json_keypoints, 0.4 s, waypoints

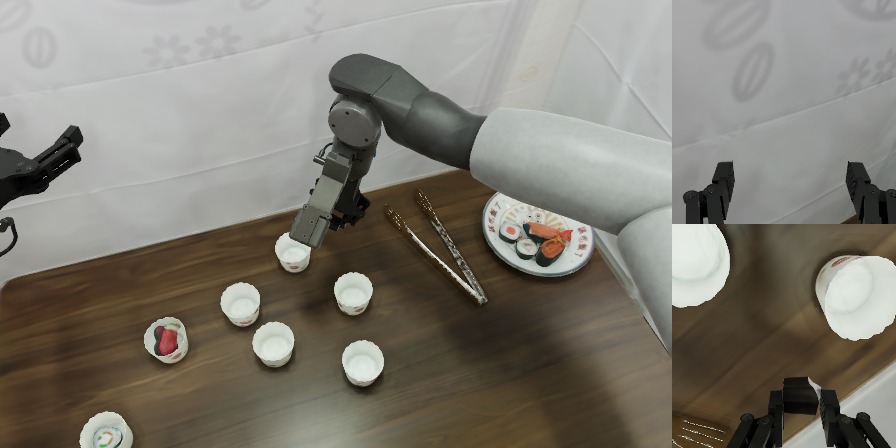R 583 -103 91, 11 10 -99, 68 72 15, 24. L 574 212 416, 82 -56 -14, -56 -83 0, 72. Camera 123 74 801, 52 -20 -83, -36 -93 0
{"right": {"points": [570.3, -115.9, 209.5, 568.5, -119.1, 87.6, 598.4, -87.8, 94.1]}, "left": {"points": [475.9, 278.4, 432.8, 548.1, 173.3, 416.2, 600.1, 249.7, 415.9]}}

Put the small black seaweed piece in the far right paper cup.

{"right": {"points": [576.6, -81.3, 208.0, 580.5, -77.6, 87.3, 601.3, -57.8, 92.0]}, "left": {"points": [475.8, 278.3, 432.7, 548.1, 173.3, 416.2, 600.0, 249.7, 415.9]}}
